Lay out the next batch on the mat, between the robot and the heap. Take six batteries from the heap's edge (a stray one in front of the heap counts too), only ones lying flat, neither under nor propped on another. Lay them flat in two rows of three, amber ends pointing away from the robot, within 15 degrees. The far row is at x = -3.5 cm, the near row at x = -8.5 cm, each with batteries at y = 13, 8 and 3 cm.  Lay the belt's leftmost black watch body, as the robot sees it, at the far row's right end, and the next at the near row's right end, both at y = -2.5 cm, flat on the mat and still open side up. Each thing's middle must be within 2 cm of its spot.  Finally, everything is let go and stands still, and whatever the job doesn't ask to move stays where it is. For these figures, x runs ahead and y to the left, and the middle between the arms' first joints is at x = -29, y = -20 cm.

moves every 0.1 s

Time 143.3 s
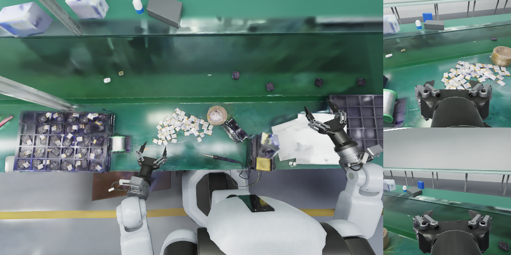C583 R620674302469528591594496533090e641684145 L460708259517554582598499480090e466660110

L501500501e498500501
L503499503500501499500e493499502
L506498507500503498500e485498505
L508497510500504498500e477497508
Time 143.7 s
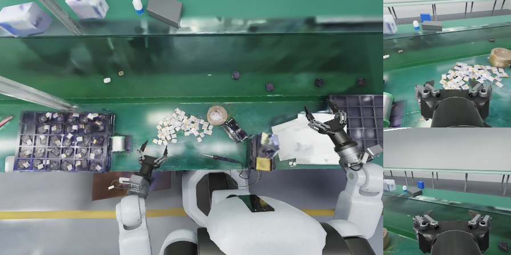C583 R620674302469528591594496533090e641684145 L462707261520554582597497478090e461659112

L510497513500505498500e470495512
L514497514499506497500e464493516
L516497516498507496500e460491520
L518497517498508496500e456489525
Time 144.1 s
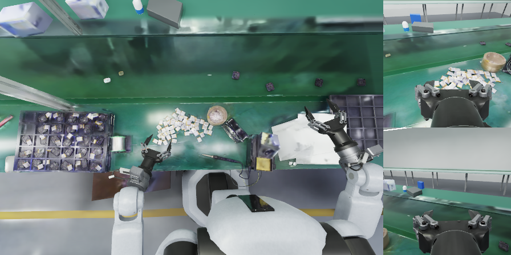C583 R620674302469528591594496533090e641684145 L469706267530554579595491469090e446656120

L519498517497508497500e453485530
L522500516496508497500e452482535
L524501515494509497500e452479541
L524503514492509498500e453475547
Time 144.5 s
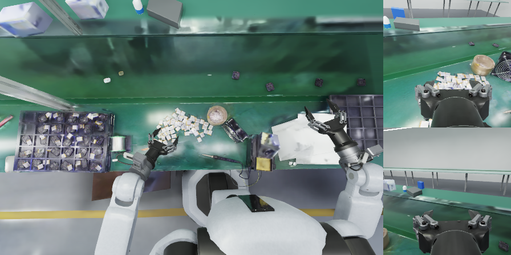C583 R620674302469528591594496533090e641684145 L478705273542557570590484459090e427648135

L523505513492509499500e456471553
L523507510491509500500e461467556
L521509508489509501500e466464560
L520510506488508503500e472461564
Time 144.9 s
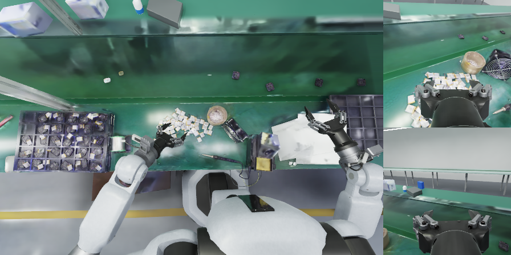C583 R620674302469528591594496533090e641684145 L488708277551566555584476451090e412634159

L516512505488507505500e479459566
L515513502487507506500e486457567
L511514501487506508500e494455568
L509514499487505509500e502456567
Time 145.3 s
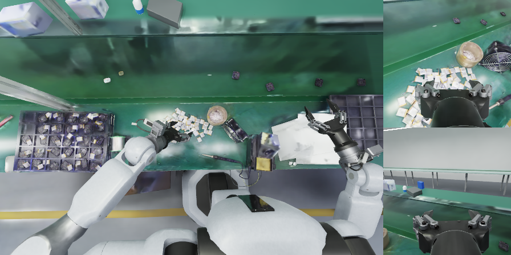C583 R620674302469528591594496533090e641684145 L495713277549579537582473449090e407616186

L505514498488504511500e510455564
L501513498489504512500e516456562
L500511497489504512500e523458558
L496510499490503513500e528460554
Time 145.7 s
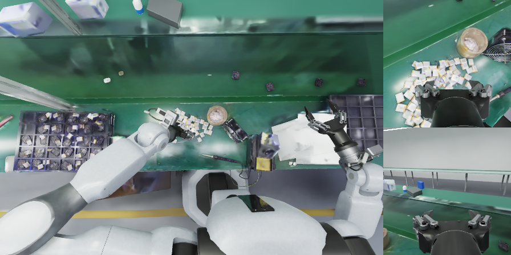C583 R620674302469528591594496533090e641684145 L496718275536591520583478449090e414598211

L495508499492502514500e532463549
L493507498493502514500e534466544
L493505498493502513500e535469538
L492503500494501512500e535473533
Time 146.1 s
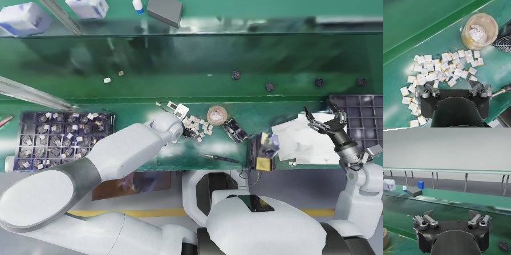C583 R620674302469528591594496533090e641684145 L494720274519598509586488450090e428585228

L492501501496501511500e534477527
L492500501497500511500e531481522
L493500501497500509500e527485518
L495500501498501507500e522488514
